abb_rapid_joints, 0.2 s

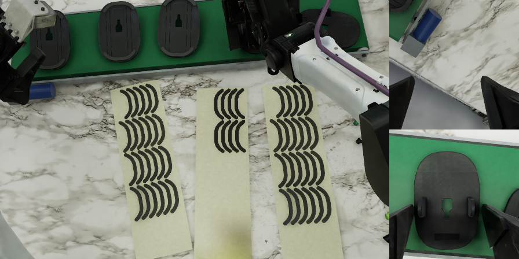R joints 30 136 106 -9 15 10, 557 -32 56, 79 15 -59, 20 -98 1, 87. L joints 16 116 115 -82 14 59, 383 405 159, 17 -19 -97, -71 -70 1, 86. Camera 4 0 852, 38 10 -92, 4 -99 -9
T_ROB_R: MoveAbsJ [30.2,135.5,105.8,-8.6,15.4,10.3], vmax, fine, tool0;
T_ROB_R: g_MoveTo 86.8;
T_ROB_L: MoveAbsJ [15.8,116.3,115.5,-82.0,14.1,59.4], vmax, fine, tool0;
T_ROB_L: g_MoveTo 86.1;

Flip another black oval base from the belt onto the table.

T_ROB_R: MoveAbsJ [30.2,135.5,105.7,-7.4,15.5,10.1], vmax, fine, tool0;
T_ROB_R: g_MoveTo 87.1;
T_ROB_L: MoveAbsJ [15.8,116.3,115.5,-82.0,14.0,59.4], vmax, fine, tool0;
T_ROB_L: g_MoveTo 87.4;
